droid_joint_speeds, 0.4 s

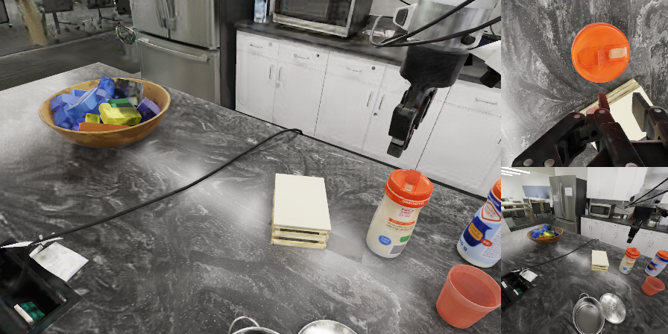R joints 1 -25 3 -132 1 108 8, 424 32 235, 1 1 -100, 9 100 1, 28. Camera 387 559 517, 42 -68 -59, -83 -56 5

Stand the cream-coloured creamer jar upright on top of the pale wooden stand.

[0.00, -0.12, -0.01, -0.14, 0.00, 0.02, -0.01, 0.01]
